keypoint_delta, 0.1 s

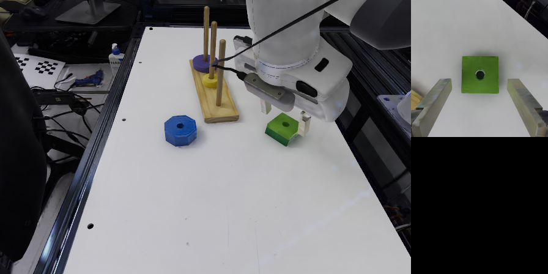R 180 351 399, 30 91 29, 70 0 -72, 78. Camera 410, 2 72 69, 100 -3 0

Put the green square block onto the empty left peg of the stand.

R504510503
